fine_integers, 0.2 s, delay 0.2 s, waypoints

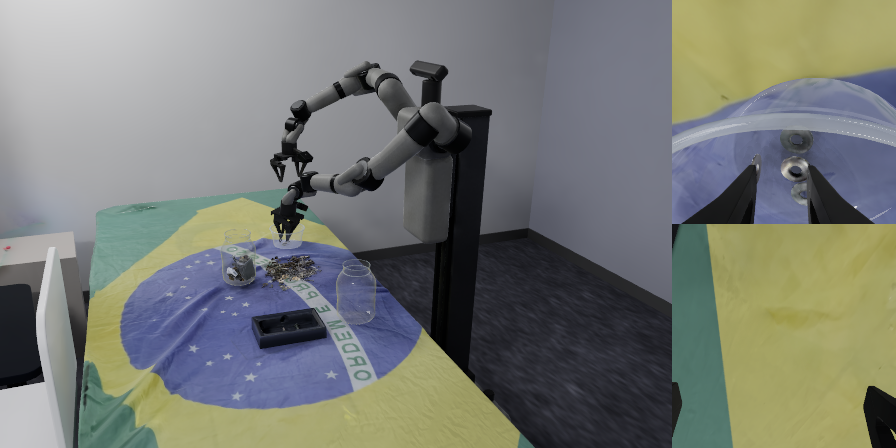R 306 -475 190, 0 -1 -100, 91 42 -1, 89. L 383 -290 28, 11 -13 -99, -66 73 -17, 24. Camera 918 1697 822, -32 -88 -34, -94 34 0
30562,-47456,19023,16867,26502,-144,8935,38339,-28967,2770,-11027,28674,-2440,2414

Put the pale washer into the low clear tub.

30554,-47465,19089,16937,26439,-138,8935,38524,-28837,2356,-11165,28578,-2585,2389
